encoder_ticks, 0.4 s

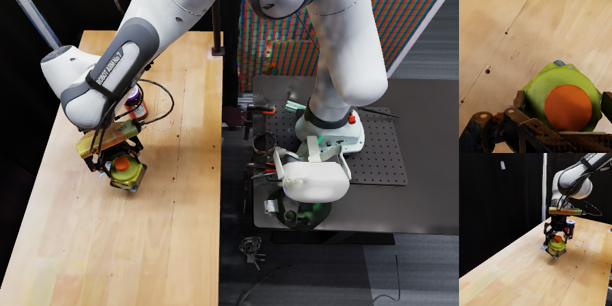R joints 9 28 5 -107 24 127 53, 566 222 124, -21 33 -92, 82 57 2, 78. Camera 248 536 884, 3 -45 -89, -100 -8 0
2156,2365,2108,827,2322,3495,2650,78

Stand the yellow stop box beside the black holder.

2178,2520,2118,1014,2318,3448,2688,68
